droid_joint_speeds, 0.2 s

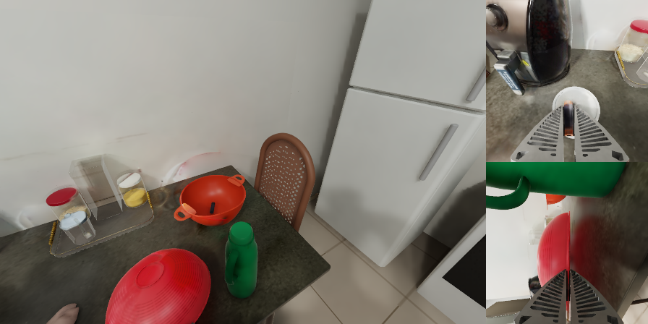R joints -104 -1 -14 -115 59 -32 22, 234 148 68, 61 77 -19, -12 -15 -98, 3. L joints 113 32 -68 -104 -64 45 -4, 209 792 123, 56 41 -72, 59 -81 0, 17. Base. Camera 48 24 679, 85 0 -53, 0 -100 0

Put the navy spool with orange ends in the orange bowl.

[0.00, 0.00, 0.00, 0.00, 0.00, 0.00, 0.00, 1.00, 0.00, 0.00, 0.00, 0.00, 0.00, 0.00, 0.00, 0.91, 0.000, 0.000, 0.00]
